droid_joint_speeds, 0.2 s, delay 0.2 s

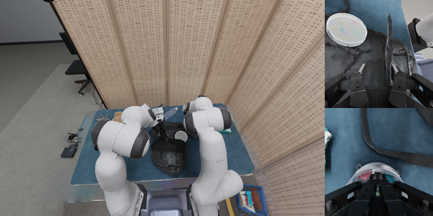R joints 18 35 -22 -115 20 144 109, 592 -290 33, -3 -1 -100, -16 99 0, 1. L joints -61 13 44 -136 -55 115 62, 373 -1 137, -38 -54 -75, -91 5 42, 44. Camera -114 -11 1091, 64 3 -77, 1 -100 -3

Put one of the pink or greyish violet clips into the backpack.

[-0.09, 0.01, 0.07, 0.05, -0.01, -0.01, -0.17, 1.00, 0.00, 0.00, 0.00, 0.00, 0.00, 0.00, 0.00, 0.49]
